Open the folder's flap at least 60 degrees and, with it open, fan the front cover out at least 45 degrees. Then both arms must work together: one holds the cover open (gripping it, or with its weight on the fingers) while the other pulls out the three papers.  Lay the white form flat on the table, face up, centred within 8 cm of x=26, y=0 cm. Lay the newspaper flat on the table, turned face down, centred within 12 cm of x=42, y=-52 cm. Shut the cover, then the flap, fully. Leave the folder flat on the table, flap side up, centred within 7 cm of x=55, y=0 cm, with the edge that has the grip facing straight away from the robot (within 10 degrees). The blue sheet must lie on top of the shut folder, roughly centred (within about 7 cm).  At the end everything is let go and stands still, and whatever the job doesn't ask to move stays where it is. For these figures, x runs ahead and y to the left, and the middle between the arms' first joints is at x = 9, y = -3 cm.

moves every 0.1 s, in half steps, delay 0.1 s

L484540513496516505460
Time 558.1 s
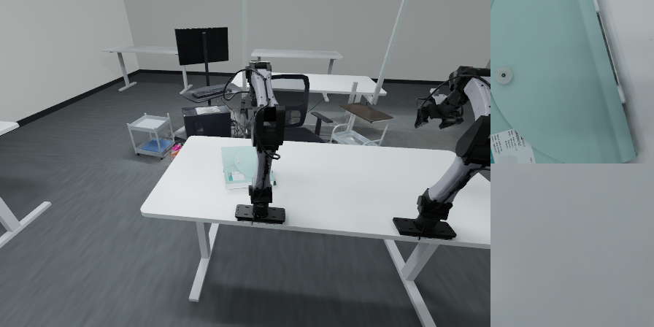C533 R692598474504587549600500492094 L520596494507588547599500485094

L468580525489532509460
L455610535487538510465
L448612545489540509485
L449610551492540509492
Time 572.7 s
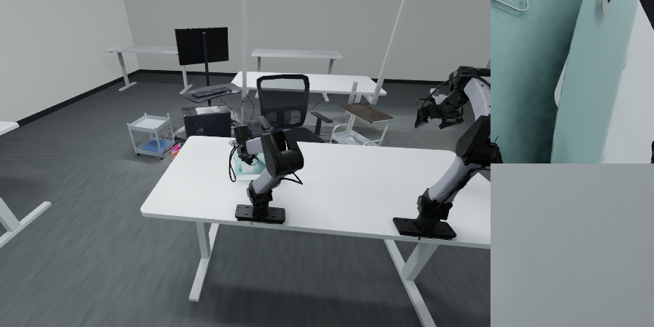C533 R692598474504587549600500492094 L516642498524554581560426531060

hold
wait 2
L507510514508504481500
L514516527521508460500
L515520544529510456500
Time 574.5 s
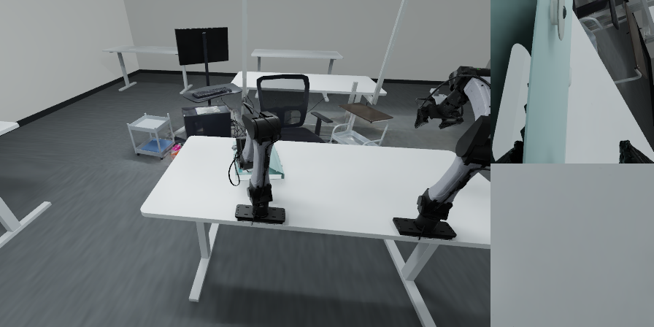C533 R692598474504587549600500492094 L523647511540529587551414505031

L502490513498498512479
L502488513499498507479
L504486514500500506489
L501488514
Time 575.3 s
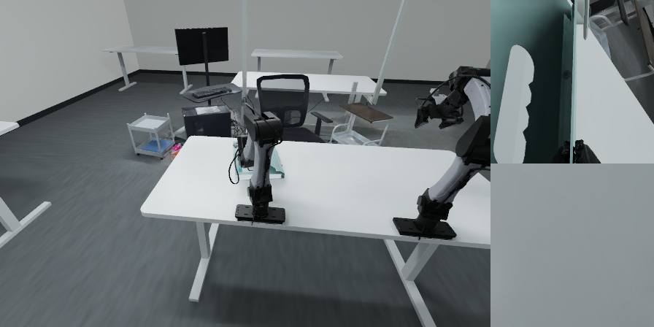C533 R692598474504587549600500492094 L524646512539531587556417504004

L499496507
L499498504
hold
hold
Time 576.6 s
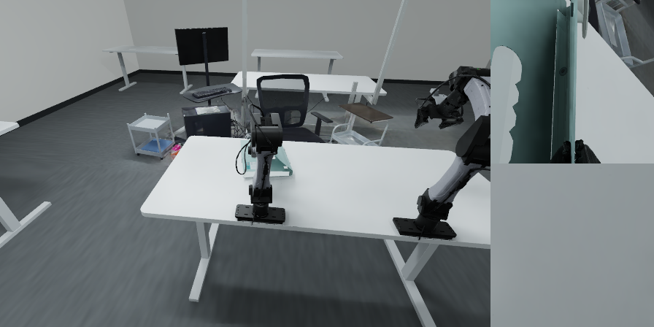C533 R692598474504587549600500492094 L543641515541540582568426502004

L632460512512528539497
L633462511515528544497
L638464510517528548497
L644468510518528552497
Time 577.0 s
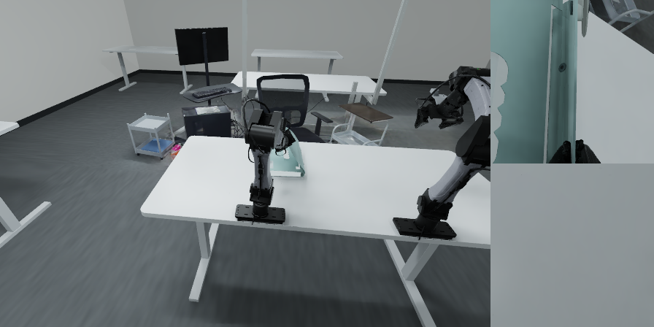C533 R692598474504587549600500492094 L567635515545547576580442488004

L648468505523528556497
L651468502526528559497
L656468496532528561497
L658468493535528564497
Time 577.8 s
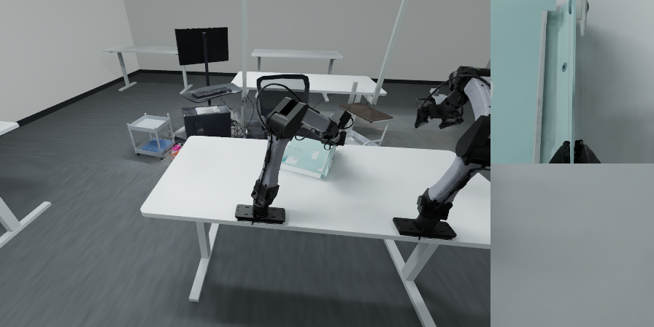C533 R692598474504587549600500492094 L622632504539558571587504450003

L634506469554520567497
L622514467552518565497
L601526471547514556497
L583532476542512549497
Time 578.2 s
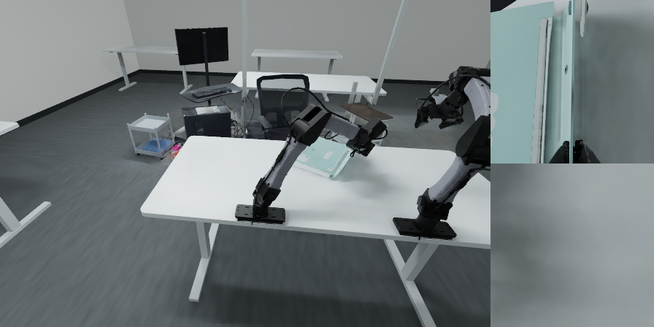C533 R692598474504587549600500492094 L645636495533554578572539443003

L560540485534508537497
L549546492528506529497
L530538502519504518497
L520530507512502510497
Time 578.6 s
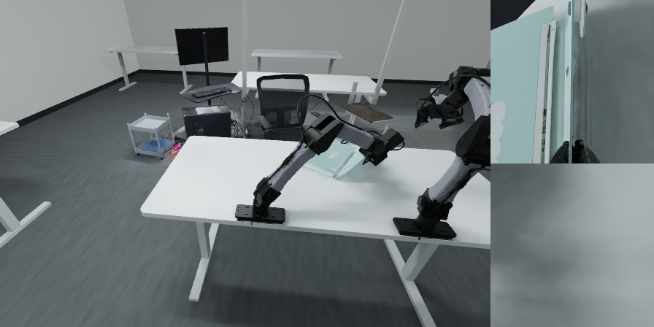C533 R692598474504587549600500492094 L653640491528548583563556447003

L513526509509502505537
L512524510507502504537
L512526510506502505525
L509530508505502507500
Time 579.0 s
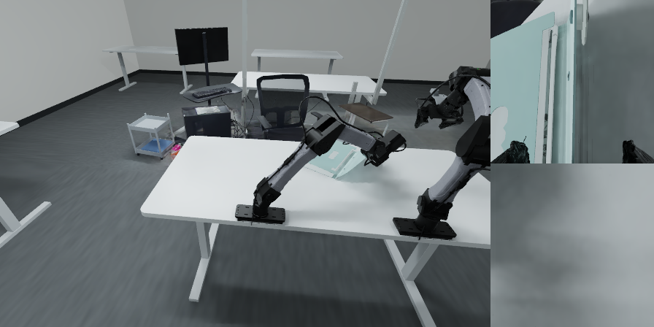C533 R692598474504587549600500492094 L654641491529546584562558447039

L506528508503500505500
L503516505
L502502504
L486476480506498502540
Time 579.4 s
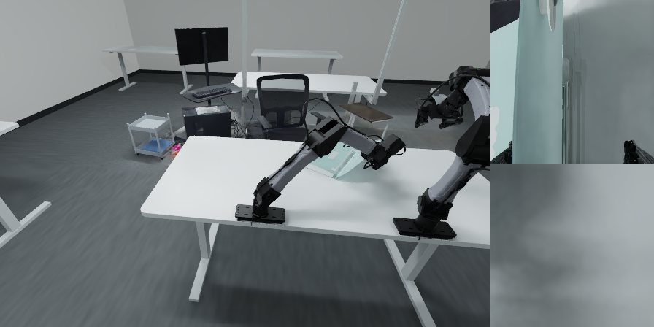C533 R692598474504587549600500492094 L655644492528546585560560448049

L471456454511498509540
L448458419522508521535
L427458391531518532515
L418464383537536537508
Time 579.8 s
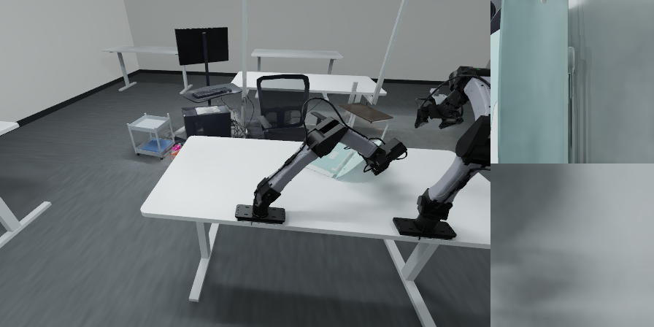C533 R692598474504587549600500492094 L649646482526543587550571450093

L425468394542548533500
L424482435540558534500
L428488468540566534500
L422490505536566535500
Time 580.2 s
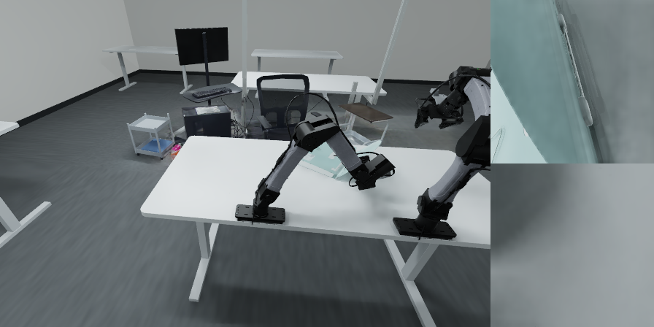C533 R692598474504587549600500492094 L632650467540536585515588456093

L419488531534566534500
L428492551531552532500
L442500553529544527500
L475518545524532521500
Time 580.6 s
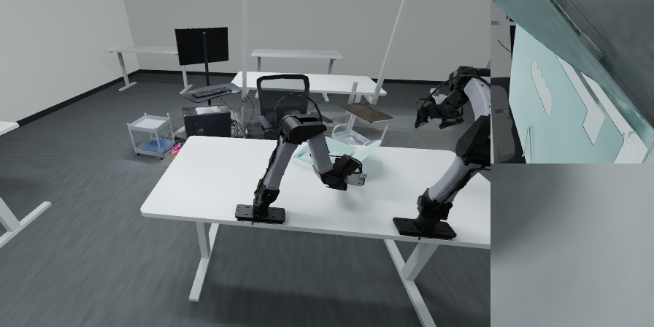C533 R692598474504587549600500492094 L615656477549535580485593468093

L490534539520522514500
L506528521512516505500
L506518502506514502500
L506494492502512494500
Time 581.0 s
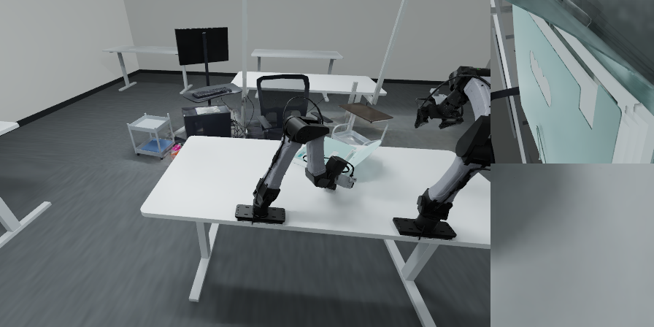C533 R692598474504587549600500492094 L614660483551532580476594477093

L505492491500510494500
L499500492497510497500
L498506490496508499500
L496504492496506499500
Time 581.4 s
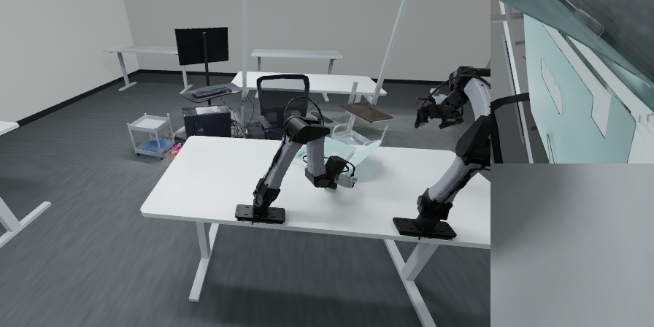C533 R692598474504587549600500492094 L614660482553531579476595478093

L498500496
L498494499
L499492502
L499490502
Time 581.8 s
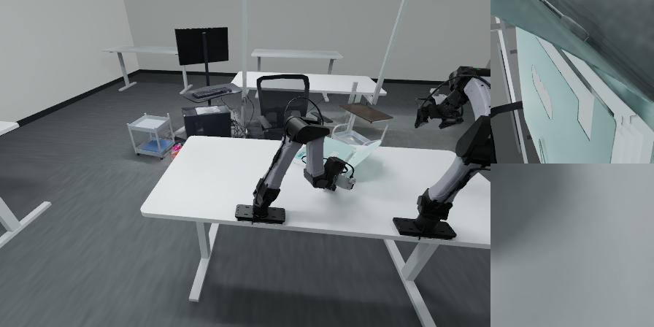C533 R692598474504587549600500492094 L614661481554533577475594478093

L500490500
L502490501
L499494502
hold
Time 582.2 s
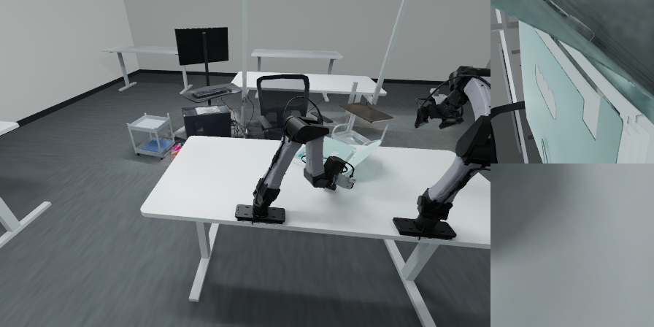C533 R692598474504587549600500492094 L614660482555532577476595478093

hold
hold
hold
L504502508
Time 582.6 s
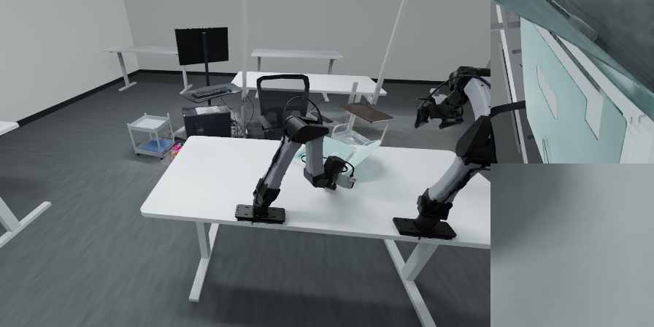C533 R692598474504587549600500492094 L614660482554532578477595477093

L507500516
L509498523
L514498527
L519496527
L522498527500502503500
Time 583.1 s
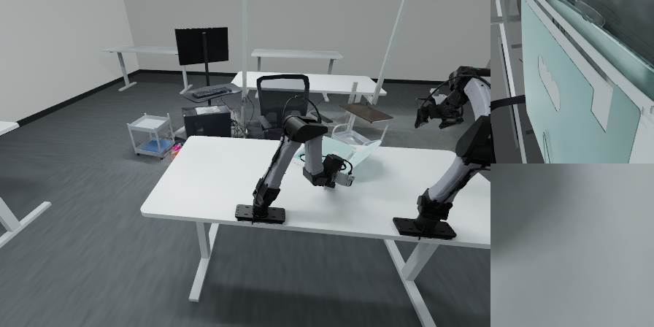C533 R692598474504587549600500492094 L614659486554531579480595477093

L522504527
L520510525501500508500
L518516526499500510500
L515522526500500513500
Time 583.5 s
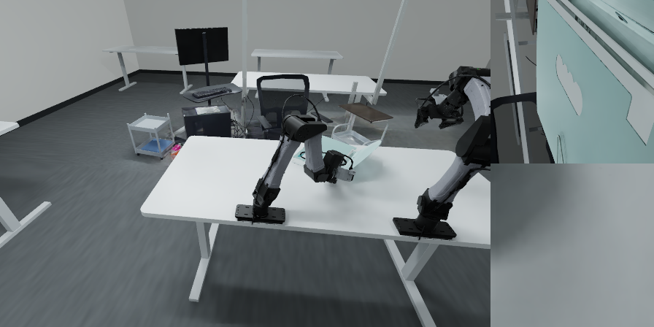C533 R692598474504587549600500492094 L616655490553528580484596477093

L511528518500502513500
L509534511498502514500
L510534503498504514500
L512532502498504514500
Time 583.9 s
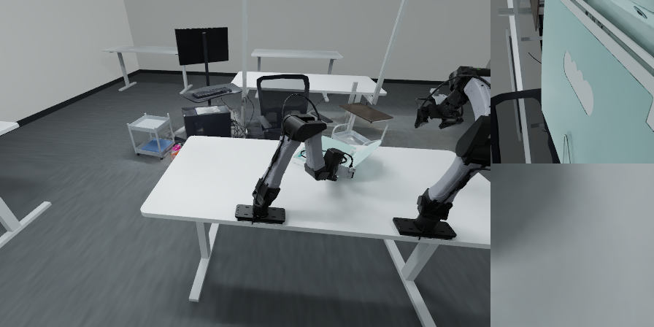C533 R692598474504587549600500492094 L616655492553528580484596477093

L512530502498502514500
L509530502500502513500
L506528500498502512500
L500524497498502509500
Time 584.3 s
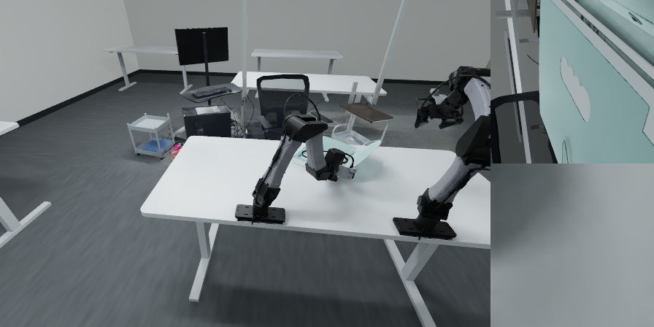C533 R692598474504587549600500492094 L617656493553529580482596478093

L497524497498502509500
L495522496496502507500
L495522496496500507500
L495522496495500506500
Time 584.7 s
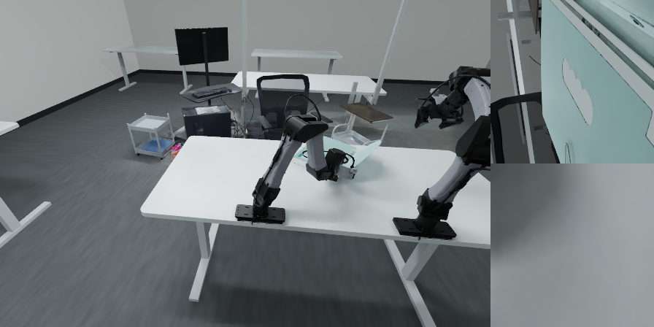C533 R692598474504587549600500492094 L618656493553528580481596479093

L495522496495500506500
L494522495495500506500
L494520495495500506500
L494520495495500506500
L494520495496500505500
L494518495496500505500
L494518495496500505500
L494518495496500505500
L494518495496500505500
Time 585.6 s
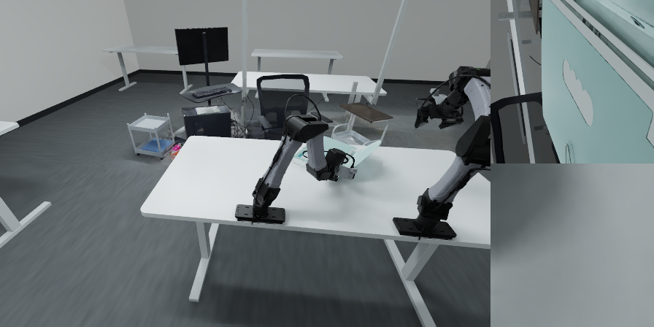C533 R692598474504587549600500492094 L618656493553528580481596479093

L494518495496500505500
L494518495496500505500
L494518495496500505500
L494518495496500505500
L494518495496500505500
L494518495496500505500
L483510483496498505500
L469502471496498505500
L458494459496498505500
L451486450496498505500
L461486454498500506500
L474464465
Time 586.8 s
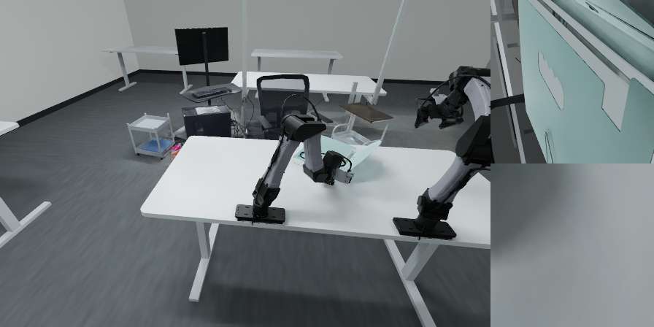C533 R692598474504587549600500492094 L611663486551539577470592474093

L499448492510496482500
L508464506510494479500
L511462512511494478500
L511460509510494479500
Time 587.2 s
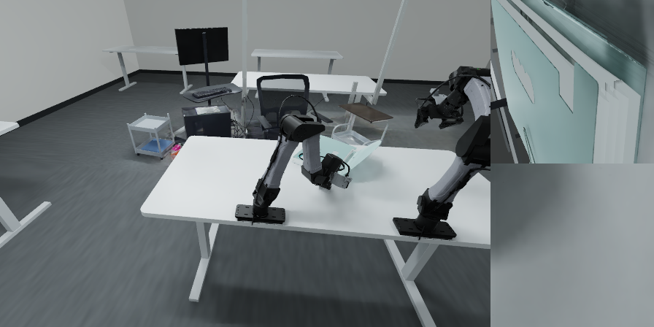C533 R692598474504587549600500492094 L610663485551538577471592474093

L508462506507496482500
L508462506507496485500
L508462506507496485500
L508462506506496484500
L508462506506496484500
L508462506507496485500
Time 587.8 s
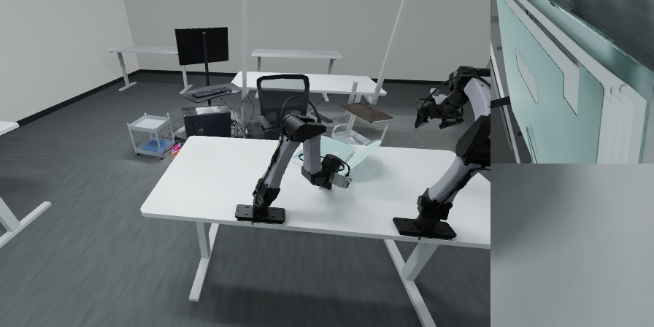C533 R692598474504587549600500492094 L610662485551537577472592474093

L506464505507496485500
L506466505506496487500
L506472502505498488500
L506478500504500493500
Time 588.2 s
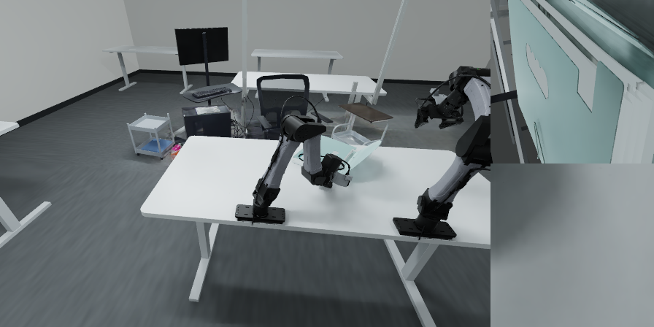C533 R692598474504587549600500492094 L610660486551534579476594476093

L506482500502500494500
L504488498
L503490500
L502492501
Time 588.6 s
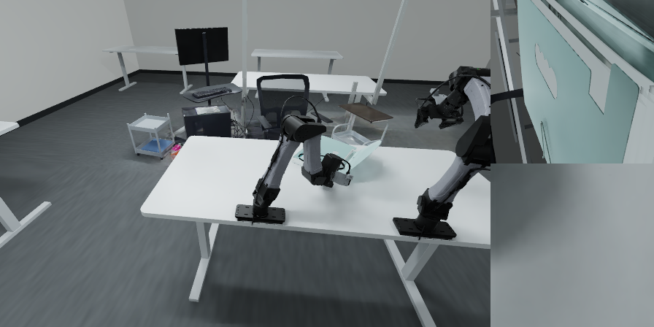C533 R692598474504587549600500492094 L611659486552532579478595476093

L502494501
hold
hold
hold
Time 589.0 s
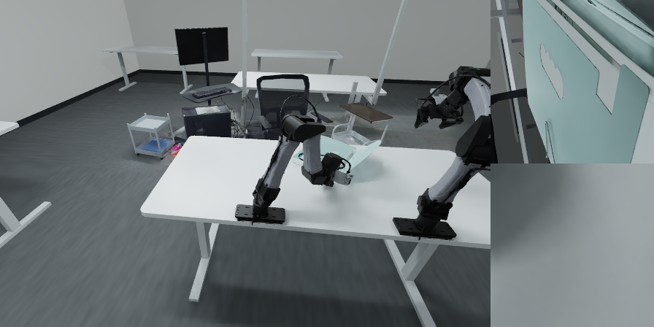C533 R692598474504587549600500492094 L611658486552531579478595477093

hold
L508500506
L514502512500502500500
L520502520
L525504524
L526512522
L520524525498504509500
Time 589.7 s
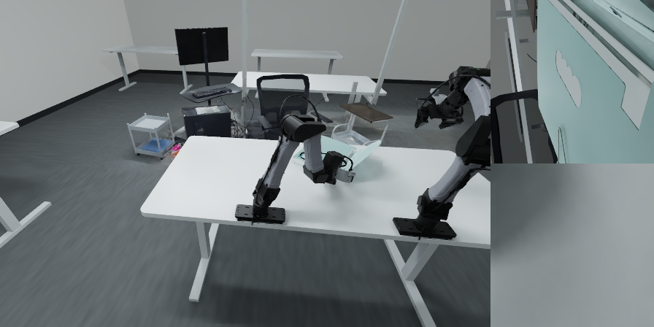C533 R692598474504587549600500492094 L615654487553527580483596478093

L518534528495502512500
L518538528495502512500
L513542519496504515500
L505546510494504516500
